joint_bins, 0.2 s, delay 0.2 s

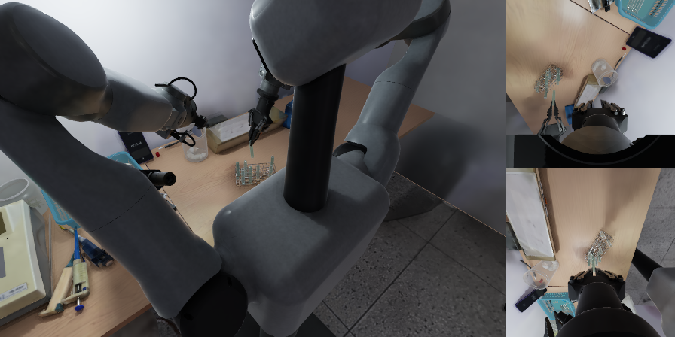R joints 107 49 -146 108 -108 9 59, 389 -225 169, 5 38 -92, -100 4 -4, 10. L joints 90 81 -65 -109 61 -2 -6, 516 -115 250, 49 -59 -64, 87 34 34, 28. Camera -160 258 733, 54 -49 -69, -67 -74 0

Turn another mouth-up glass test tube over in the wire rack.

128 128 128 128 128 128 128 0 128 128 128 128 128 128 128 80
